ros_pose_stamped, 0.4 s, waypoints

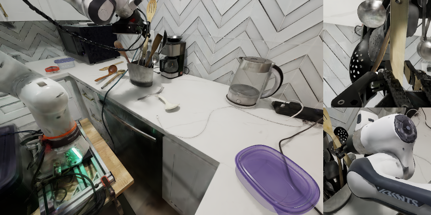R 537 67 320, 73 22 -65, -31 95 -2, 22. Camera 42 -592 411, 55 60 -58, 73 -68 0
pose: {position: {x: 0.5371, y: 0.0669, z: 0.3203}, orientation: {x: -0.147, y: 0.896, z: 0.055, w: 0.416}}
gripper: {position: 0.0219}

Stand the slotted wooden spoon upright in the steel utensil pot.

pose: {position: {x: 0.5566, y: 0.1821, z: 0.2927}, orientation: {x: -0.079, y: 0.892, z: 0.038, w: 0.444}}
gripper: {position: 0.0001}
